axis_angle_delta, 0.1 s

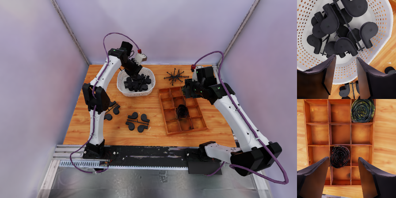R 301 -223 229, 65 11 -76, 16 -99 0, 54. L 474 118 173, 31 -41 -86, -79 -61 0, 35. Camera -110 -2 853, 51 3 -86, 2 -100 -2

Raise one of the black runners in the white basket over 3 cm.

right position: 0.0 0.0 0.0; rotation: 0.75 -0.38 0.54 0.1; gripper: 5.4
left position: 1.8 -3.6 -2.0; rotation: -0.05 -0.07 1.00 9.2; gripper: 3.4
